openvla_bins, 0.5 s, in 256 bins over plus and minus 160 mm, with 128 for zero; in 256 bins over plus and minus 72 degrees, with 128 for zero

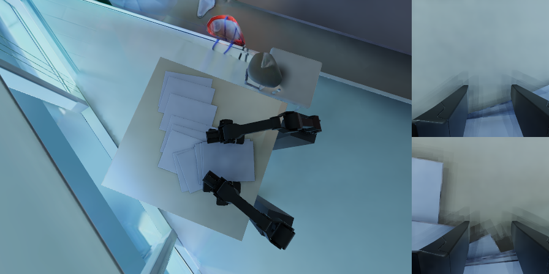R 102 5 1065, -1 9 100, 99 11 0, 33. L 76 258 1033, -4 15 99, -100 -8 -2, 33. Camera 1070, 0 -13 -99

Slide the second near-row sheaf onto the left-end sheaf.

127 133 127 128 128 129 205 128 120 129 129 128 128 207
